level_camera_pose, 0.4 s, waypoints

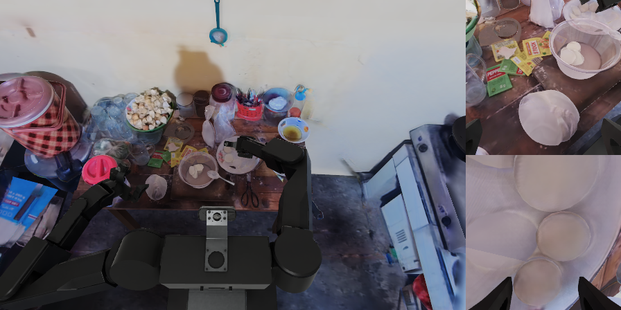R 98 1185 743, 23 86 45, 16 -49 86, 55. L -359 991 474, 49 57 66, 80 0 -60, 99. Camera 1219, 1 86 51, 100 -1 0
R525796436523586545516451586055 L410748369549557566580500440099

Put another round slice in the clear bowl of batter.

R525797435523587544516452586055
